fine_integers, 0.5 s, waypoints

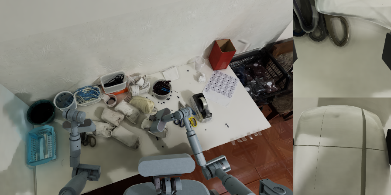R 521 20 53, 21 51 -84, 88 -47 -7, 88. L 456 404 133, 0 -3 -100, 0 -100 3, 88. Camera 61 53 1254, 48 -2 -88, -8 -100 -2
52134,2014,5342,-23403,-13809,-6445,8800,45602,40396,13301,31157,-59,18,8794

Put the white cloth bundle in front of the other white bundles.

52015,2175,4468,-23379,-13843,-6418,8800,45395,40395,13213,31150,-65,20,8674
